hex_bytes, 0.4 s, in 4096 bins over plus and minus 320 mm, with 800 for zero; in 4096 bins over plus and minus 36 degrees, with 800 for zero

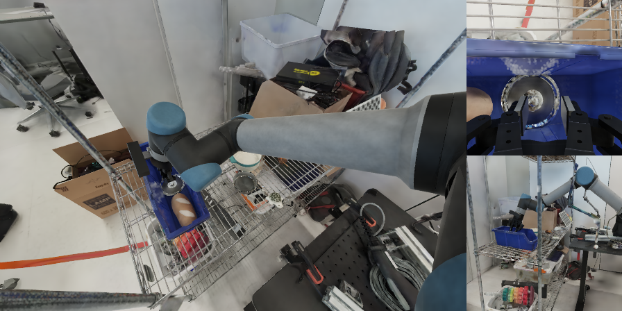R -230 480 326, -34 93 16, -49 -32 81, 32. Camera 597, 2 76 65, 100 -2 0

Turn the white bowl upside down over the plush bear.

7D481F7809319AF8FC838
